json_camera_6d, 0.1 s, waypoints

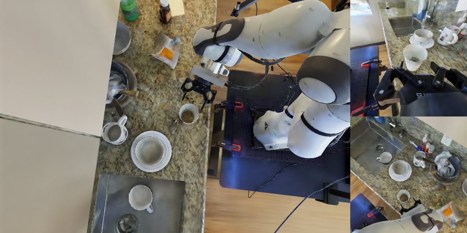R 74 -51 935, -38 83 41, -90 -44 6, 88. Camera 1181, 0 -16 -99
{"arm": {"position": [0.074, -0.051, 0.935], "rotation": [-0.230, 0.339, -0.912, -0.896, -0.440, 0.062], "gripper": 0.088}}

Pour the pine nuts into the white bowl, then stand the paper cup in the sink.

{"arm": {"position": [0.066, -0.020, 0.959], "rotation": [-0.239, 0.367, -0.899, -0.904, -0.422, 0.068], "gripper": 0.088}}
